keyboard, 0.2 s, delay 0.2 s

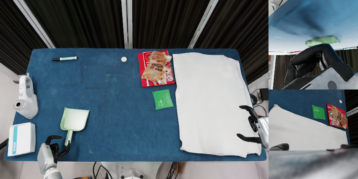R 401 651 136, -62 68 39, -4 -53 85, 100, tips -30 73 137, -36 156 139, -42 82 97, -58 80 89, -63 82 58. L -298 791 79, 46 52 72, -83 -5 56, 42, tips 8 89 125, 23 123 146, 29 81 92, 42 78 76, 60 72 74. Camera 854, 0 93 38, 100 0 0

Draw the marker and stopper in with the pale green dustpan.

L> f1 s1 l1 z7
